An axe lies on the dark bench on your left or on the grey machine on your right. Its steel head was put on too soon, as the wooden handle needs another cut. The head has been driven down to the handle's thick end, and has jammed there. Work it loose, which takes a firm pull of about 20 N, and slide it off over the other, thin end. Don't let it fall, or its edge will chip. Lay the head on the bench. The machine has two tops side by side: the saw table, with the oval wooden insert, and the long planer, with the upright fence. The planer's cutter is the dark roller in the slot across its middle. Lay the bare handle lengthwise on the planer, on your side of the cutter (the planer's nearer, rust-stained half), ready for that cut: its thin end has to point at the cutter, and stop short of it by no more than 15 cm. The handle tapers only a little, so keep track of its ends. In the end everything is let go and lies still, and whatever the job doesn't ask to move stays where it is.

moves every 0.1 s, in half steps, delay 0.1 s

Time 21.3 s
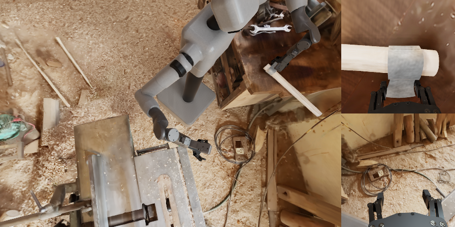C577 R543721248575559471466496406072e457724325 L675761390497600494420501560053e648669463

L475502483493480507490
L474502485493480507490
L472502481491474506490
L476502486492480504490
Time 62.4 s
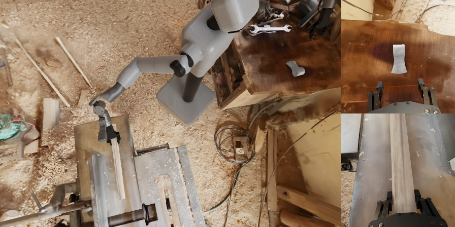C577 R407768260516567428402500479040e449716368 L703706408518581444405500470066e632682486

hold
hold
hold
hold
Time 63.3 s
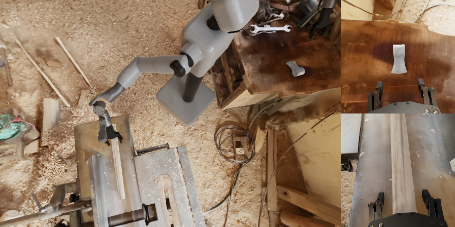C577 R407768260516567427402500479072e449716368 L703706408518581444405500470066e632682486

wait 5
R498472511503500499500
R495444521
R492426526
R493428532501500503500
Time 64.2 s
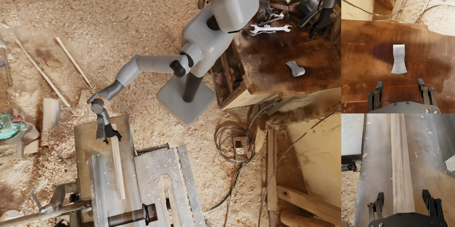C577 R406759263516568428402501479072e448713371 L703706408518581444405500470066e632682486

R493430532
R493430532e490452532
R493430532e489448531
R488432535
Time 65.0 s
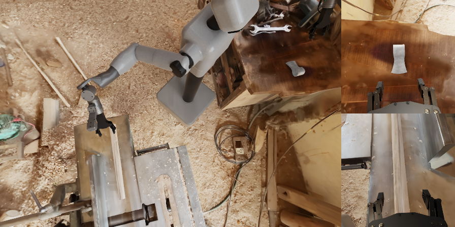C577 R404740272515568428402500479072e447702380 L703706408518581444405500470066e632682486

hold
hold
hold
hold
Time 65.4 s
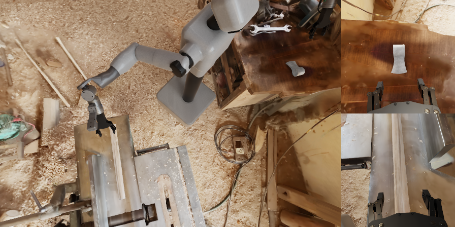C577 R404740272515568428402500479072e447702380 L703706408518581444405500470066e632682486

hold
hold
hold
hold
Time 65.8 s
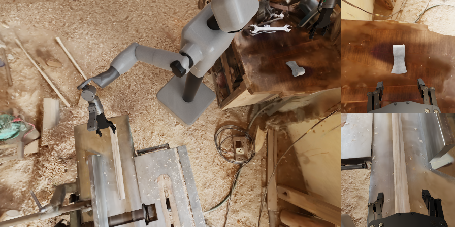C577 R405740272515568428402500479072e447702380 L703706408518581444405500470066e632682486

hold
hold
hold
hold
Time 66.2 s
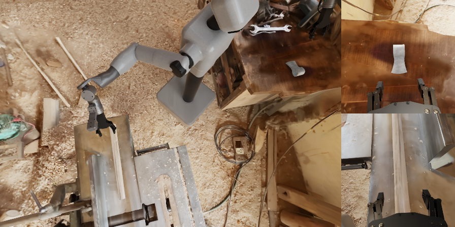C577 R405740272515568428402500479072e447702380 L703706408518581444405500470066e632682486

done
